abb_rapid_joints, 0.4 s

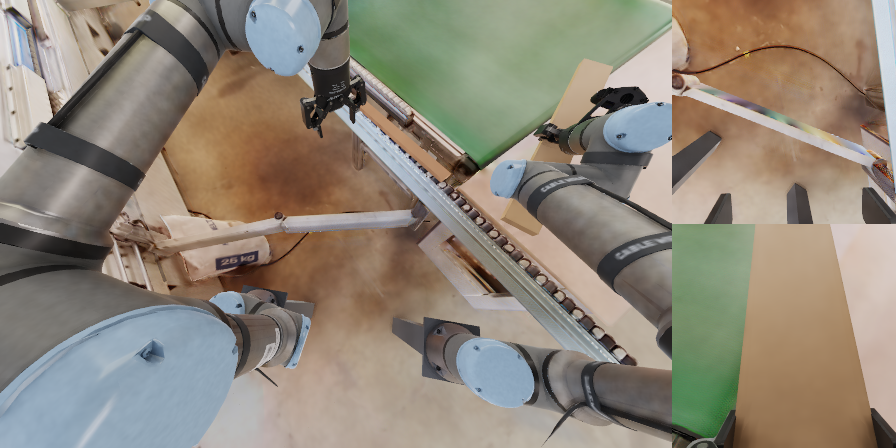R joints -90 -97 -120 -17 73 21, 601 -512 225, 58 -28 -76, -44 -90 0, 82. L joints -98 -93 -85 -93 89 -44, 484 97 343, -2 -1 -100, 58 -82 0, 87. Camera 80 -4 773, 33 13 -94, 16 -98 -8
T_ROB_R: MoveAbsJ [-89.7,-96.5,-119.6,-16.9,73.2,20.7], vmax, fine, tool0;
T_ROB_R: g_MoveTo 82.3;
T_ROB_L: MoveAbsJ [-98.3,-93.0,-85.4,-92.9,89.1,-43.8], vmax, fine, tool0;
T_ROB_L: g_MoveTo 87.1;

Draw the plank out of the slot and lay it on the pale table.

T_ROB_R: MoveAbsJ [-102.8,-114.0,-107.7,-11.9,71.8,23.0], vmax, fine, tool0;
T_ROB_R: g_MoveTo 61.6;
T_ROB_L: g_MoveTo 87.6;
